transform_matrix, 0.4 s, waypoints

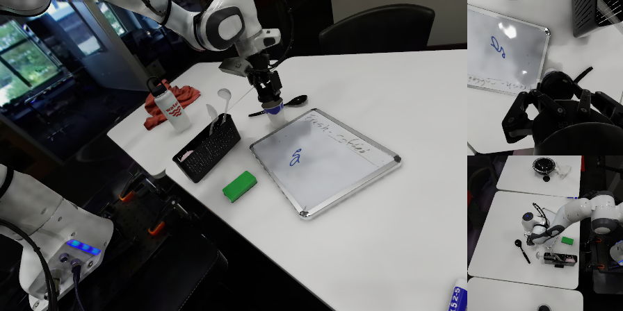R 678 -82 120, 0 1 -100, 24 97 1, 80. Camera 172 -594 508, 37 70 -61, 62 -68 -39
matrix: -0.970 0.242 -0.004 0.678 0.242 0.970 0.008 -0.082 0.006 0.006 -1.000 0.120; gripper: 0.080

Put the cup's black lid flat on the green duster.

matrix: -0.970 0.241 -0.005 0.524 0.241 0.970 0.002 -0.120 0.005 0.001 -1.000 0.112
